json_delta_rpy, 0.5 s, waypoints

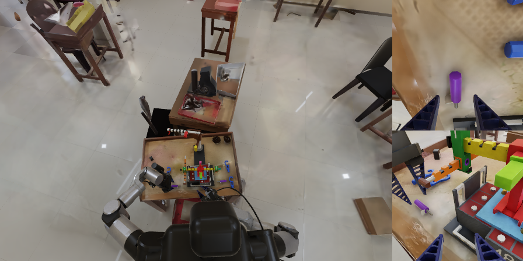R 317 9 104, 68 66 -32, 67 -73 -8, 35. L 366 194 35, 1 -27 -96, 100 -4 2, 39. Camera 51 19 1338, 50 -1 -87, -4 -100 -2

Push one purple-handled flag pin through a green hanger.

{"right": {"position": {"x": -0.1, "y": 0.0, "z": 0.1}}, "left": {"position": {"x": -0.6, "y": -3.9, "z": -22.8}, "rotation": {"roll": 0.4, "pitch": -0.2, "yaw": 0.0}}}
